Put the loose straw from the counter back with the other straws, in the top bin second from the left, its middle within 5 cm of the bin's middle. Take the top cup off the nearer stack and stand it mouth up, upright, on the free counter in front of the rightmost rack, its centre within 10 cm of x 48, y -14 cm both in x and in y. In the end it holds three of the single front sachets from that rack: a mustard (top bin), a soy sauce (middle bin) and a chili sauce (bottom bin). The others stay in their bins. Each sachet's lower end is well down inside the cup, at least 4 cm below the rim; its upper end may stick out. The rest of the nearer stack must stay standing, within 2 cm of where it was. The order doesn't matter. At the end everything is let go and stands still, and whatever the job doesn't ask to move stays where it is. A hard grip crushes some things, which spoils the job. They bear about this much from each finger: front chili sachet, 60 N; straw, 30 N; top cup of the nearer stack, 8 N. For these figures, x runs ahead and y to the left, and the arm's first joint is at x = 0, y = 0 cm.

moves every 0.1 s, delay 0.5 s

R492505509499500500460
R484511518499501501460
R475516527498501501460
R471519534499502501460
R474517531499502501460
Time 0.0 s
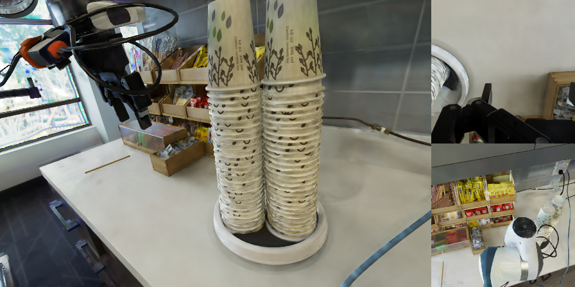C522 R456530354510598517426496567088e356446271

R475518531499502501465
R474518531499502501474
R472519534499502502484
R478515528500502501493
R477516529500502501500
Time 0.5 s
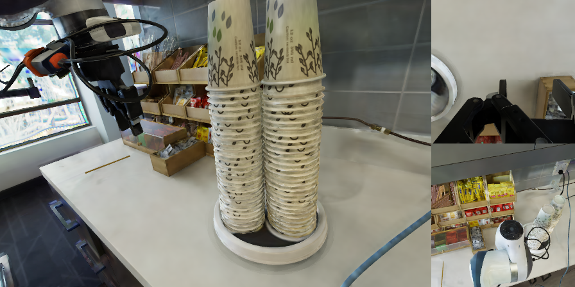C522 R448535361509599514426497567047e357445273

R476517530500503502500
R472519533499503502500
R477516528
R477516529
R476517531499502502500
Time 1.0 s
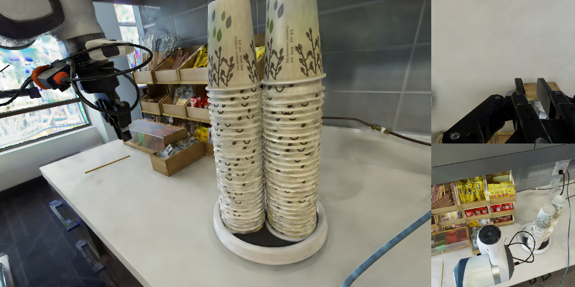C522 R439541372508599512427498568022e359444276

R473518534499502502500
R477514530499502502500
R477514532499503502500
R476515534499503502500
R473517538499503502500
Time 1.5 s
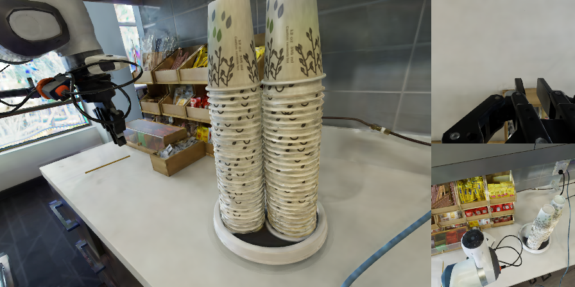C522 R430548381507599510427498569022e362443282

R478514532499502502500
R477515533499502503500
R476515535499502503500
R473517538499503503500
R477514533499502502500
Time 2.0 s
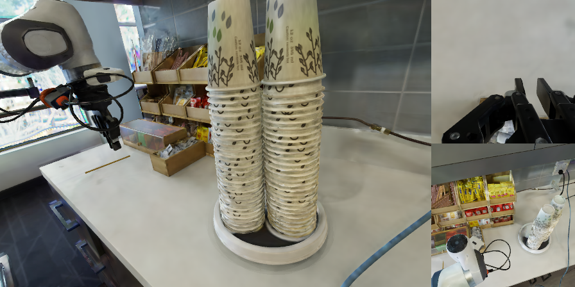C522 R420554391506600507428499570022e366442289

R476515534498502502500
R476516535498502502500
R474518538498502501500
R479515533
R479516533498502501500
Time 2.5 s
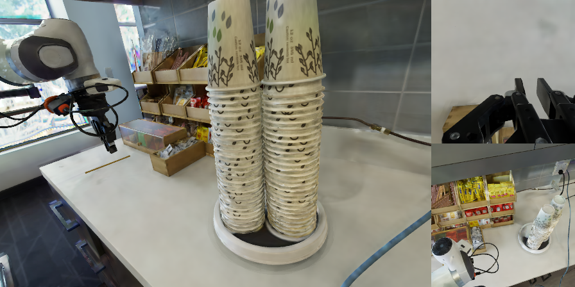C522 R412559400504600506429499570022e370441297

R478516534
R478516535498502501500
R482513530
R485512527
R488510524
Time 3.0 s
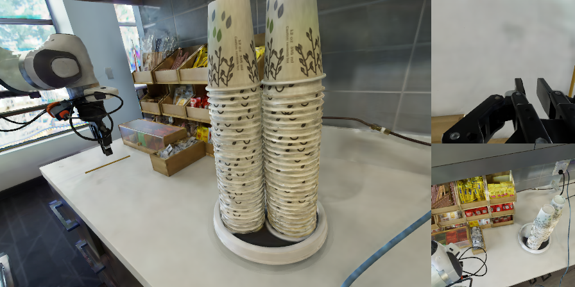C522 R402566410502600503430499571022e375442307

R489508521
R491505517499501500500
R492504515
R494503514
R494503512
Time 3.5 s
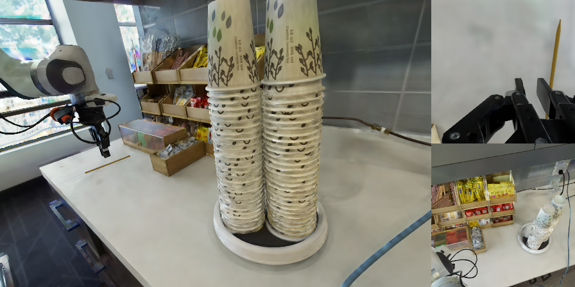C522 R394571419500600501431499572022e379445317

R494503512
R494503511
R494503512499502499500
R495502510
R497501508
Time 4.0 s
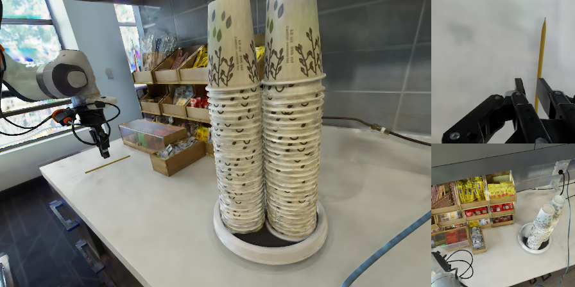C522 R391574424499600501431499572022e381446322

R499500506
R500499505
R500498504
R499498503
hold
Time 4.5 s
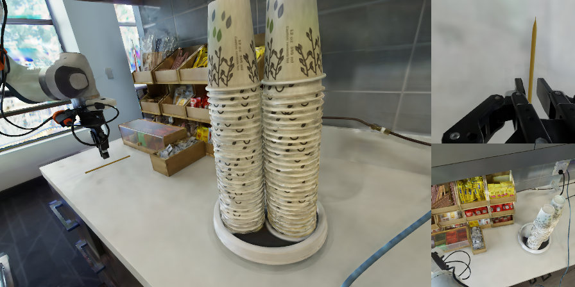C522 R389575426499600501432499573022e382447324

hold
hold
hold
hold
hold
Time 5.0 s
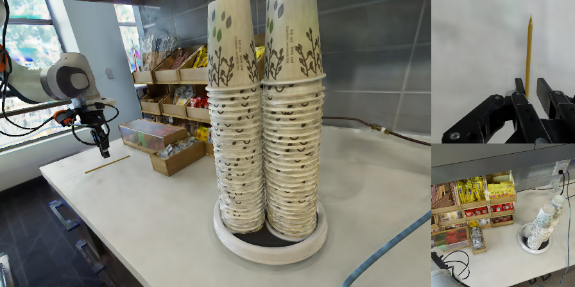C522 R389575427500600501432500573022e382448325

R500508502
R500515504
R500521505
R499525506
R500521506
R500516506
R501510505
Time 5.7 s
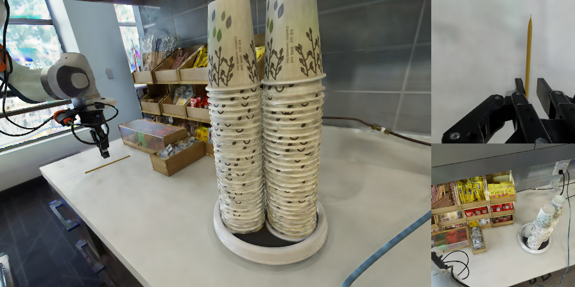C522 R388575427500600499432501573022e382448326

R502507505
R502506505
R502506504
R503505504
R503503504
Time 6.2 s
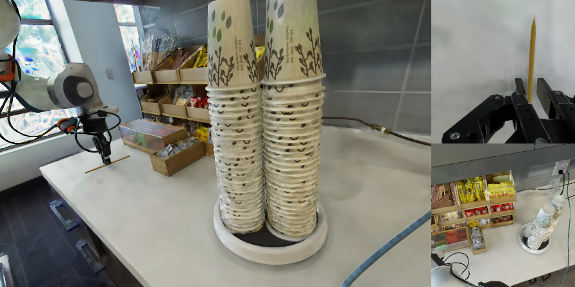C522 R388583427500600498432502573022e385450330

R503502504502501500484
R503502503502501500484
R503503503502501500487
R502502502
R501502501
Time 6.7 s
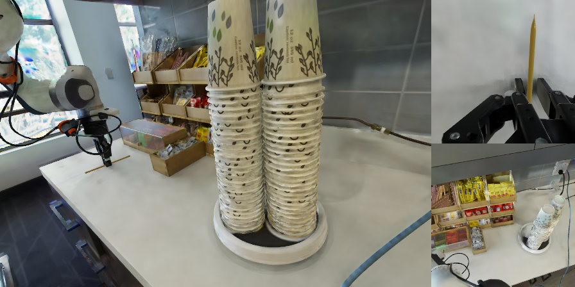C522 R388584427500600498432501573022e385451331

R500502499
R499502499
R499502498
R499502498
R499502498
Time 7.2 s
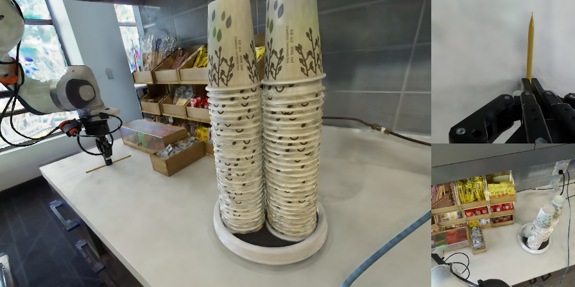C522 R389584429500600500433500574006e385451331

R499502498
R499495498
R499487498
R499472498
R499457498
R499448497
R498445496
R497453495
R496463494
R495475494498498501494
R495484494498498501514
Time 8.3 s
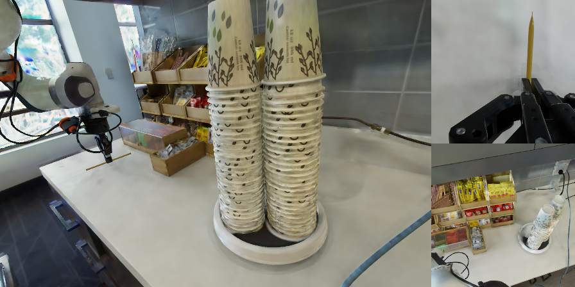C522 R389580429500600501434500575006e384450330

R495488495498498502500
R495489495498498502500
R496489495498497502495
R496489495498497501487
R497490497499498501487
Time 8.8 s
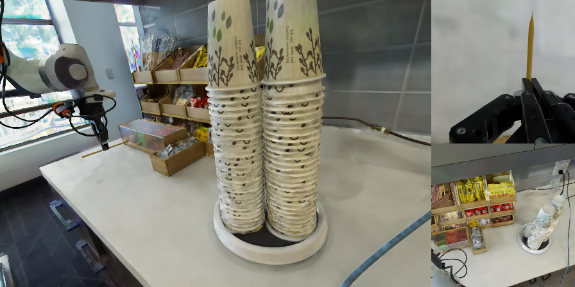C522 R390568430501600501434500575005e381447324

R499492498
R500496498
R502499498
R502501499
R501502500
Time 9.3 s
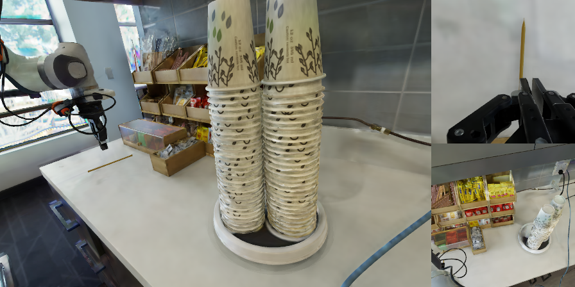C522 R388567429500600500433500574008e381447323

R500502500
R499502500
R499502500
R500502500
R500502500
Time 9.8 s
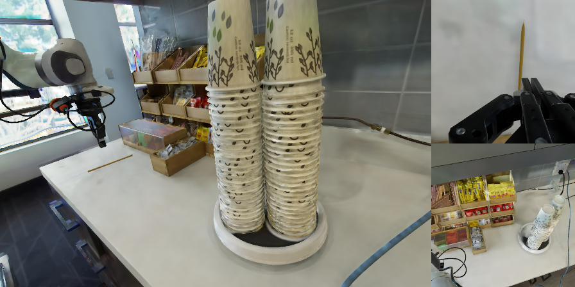C522 R388565428500600500433500574006e380446322

R500502500
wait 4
R502510502500501500515
R503520503500502500515
R505530505501503500513
R506535506501504499500
R508534506501504499500
R507524505501503498500
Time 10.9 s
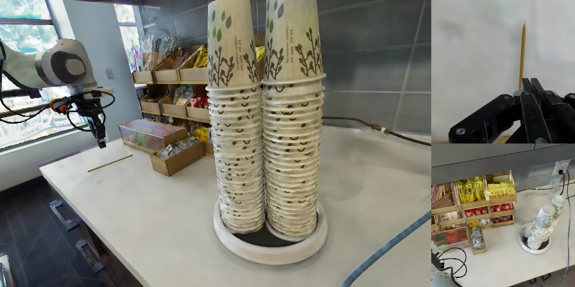C522 R388566428500600499433500574008e381447322

R507519505501502498500
R506515504501501497500
R506513504501501497500
R505511503501501497500
R505511503501501497500
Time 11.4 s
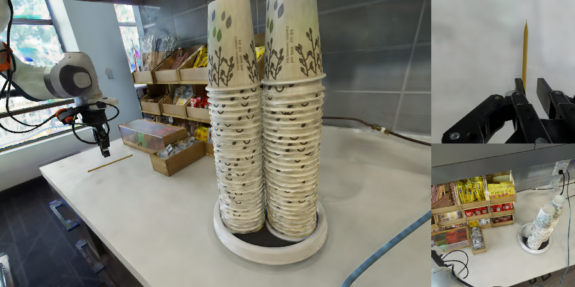C522 R389577429497600499435499576022e383449327

R504510502
R504508502
R504507502
R504506502
R504507502
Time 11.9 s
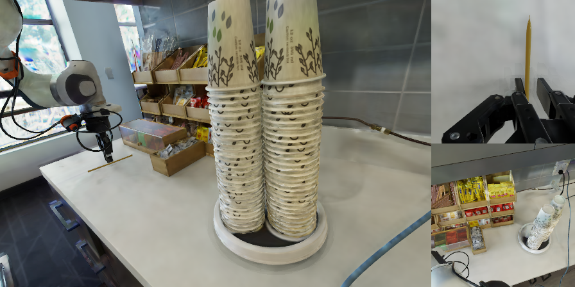C522 R389581429498600499435499576022e385451330

R504507502
R504506502
R503504502
R503504502500501497484
R503504502500501497484
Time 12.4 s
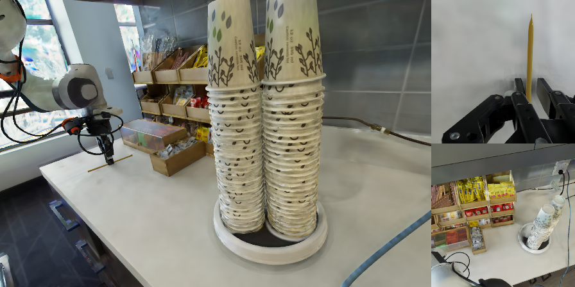C522 R389584429498600500436499576022e386451331

R502503501500500498487
R502503501
R501503501
R501503501
R501503501
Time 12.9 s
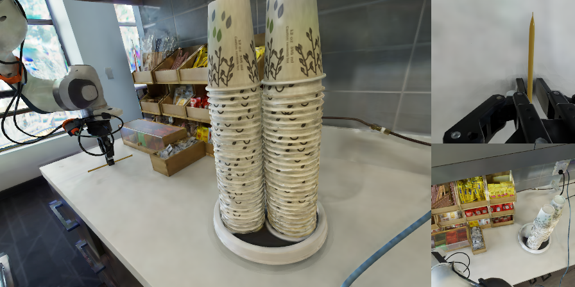C522 R390584429498600500436499577010e386452332

R501503501
R501503501
R501503501
R501503501
R501503501
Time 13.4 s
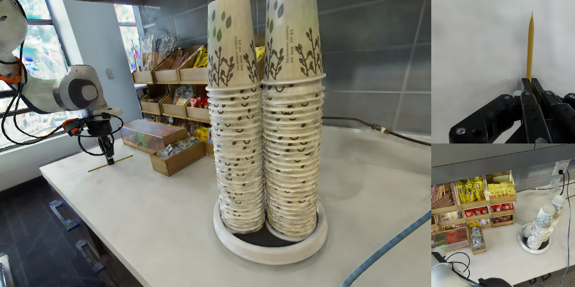C522 R390584429499600500436500577006e386452332

R501503501
R501503500
R501503500
R501503500
R501503500
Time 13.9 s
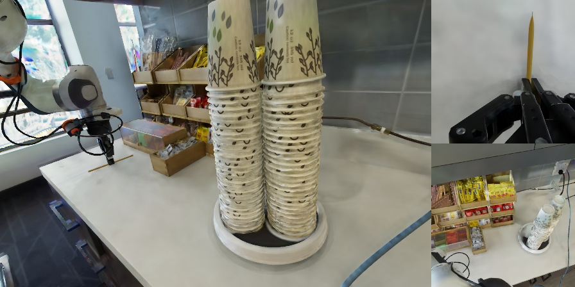C522 R390584429500600500436500577006e386451332

R501503500
R501503500
R501503500
R501503500
R501503500
R501503500
R501503500
R501494500
R501486501
R501474501
R500462500
R500458499
R498459497
R496468495
R495477494
R494484494
R494487494499499502494
R494487494499499502514
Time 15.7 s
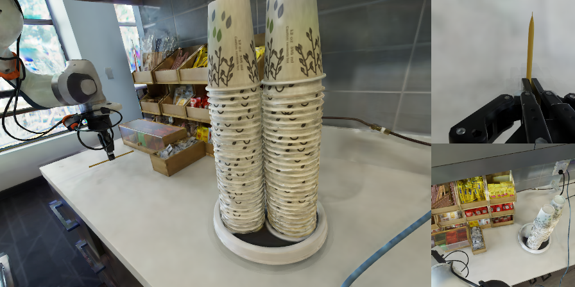C522 R392578431501600501437500577006e385450330

R494487494499499502500
R494488495
R496490496499499501496
R498494498500499501487
R501499499500499500486
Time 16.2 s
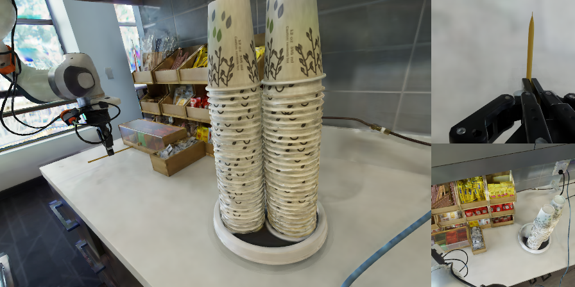C522 R392575431502600501437500578005e383449328

R502502499500500500495
R502504499
R502503499
R501502500
R501502501
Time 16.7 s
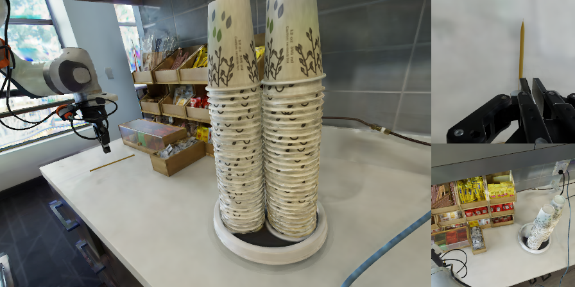C522 R390571430500600500436500577005e382448326

R500501502
R500501502
R500501502
R500501502
R502510502500501500514
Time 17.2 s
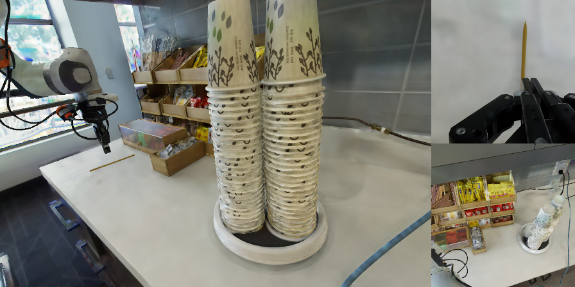C522 R390572429500600500436500577006e383448326

R504518503500503500512
R504518503500503500509
R505520503500503499500
R505519503501503499500
R505518504501503498500
R505515503501503498500
R505513502501503498500
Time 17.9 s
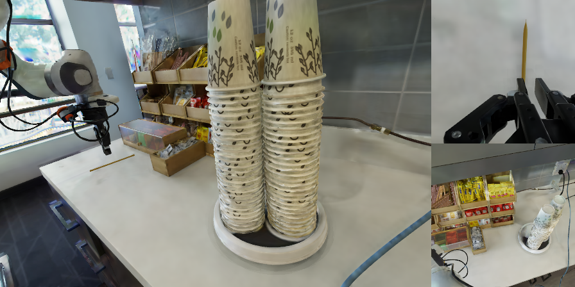C522 R390574429499600499437500577019e383449327

R505511502
R504510502
R504509502
R504509502
R504508502
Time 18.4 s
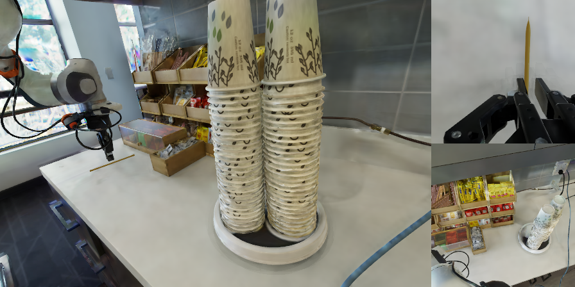C522 R391580429499600499438500578018e385451330

R504508502
R503506502
R503505501
R503503501500501498487
R503502501500501498487
